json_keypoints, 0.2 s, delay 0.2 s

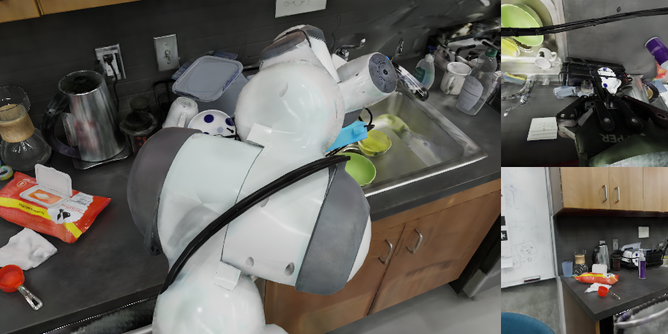R 506 -333 251, 67 16 -73, -16 98 7, 14. Camera -219 35 881, 67 -26 -70, -35 -94 2
{"arm": {"points": [426.4, -352.3, 338.3, 509.2, -349.7, 249.9, 503.7, -315.9, 252.4]}}

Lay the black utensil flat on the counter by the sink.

{"arm": {"points": [422.3, -317.6, 281.5, 506.8, -311.0, 195.9, 502.9, -291.4, 195.9]}}
